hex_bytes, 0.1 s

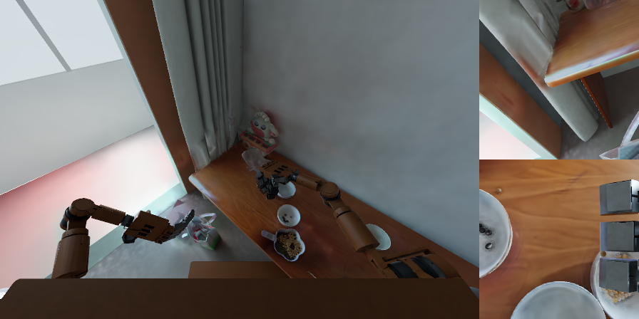R 153 743 445, 4 84 -54, -18 -52 -83, 52, tips -134 -49 134, -150 -108 130, -129 -137 125, -106 -164 119. L -394 768 357, -31 26 91, 95 1 32, 121, tips -131 38 143, -217 178 106, -192 209 105, -162 233 93. Base. Camera 880, 0 73 68, 100 0 0

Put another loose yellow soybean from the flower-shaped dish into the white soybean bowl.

7EB7BF7D77F07D98178CF800800800800800800800800800800800800800800800800800800000800800800800800800800800800800800800800800800
